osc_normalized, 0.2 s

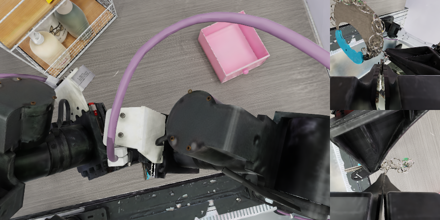R 159 16 346, 20 69 -69, 96 -28 -1, 1. L 155 50 353, 10 -70 -70, 11 -70 71, 4. Camera 141 5 764, 18 -4 -98, -22 -98 0

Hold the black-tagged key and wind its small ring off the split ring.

[0.000, -0.001, -0.002, 0.000, 0.000, 0.000, 1.00, 0.004, 0.003, -0.004, 0.005, -0.003, 0.004, 1.00]
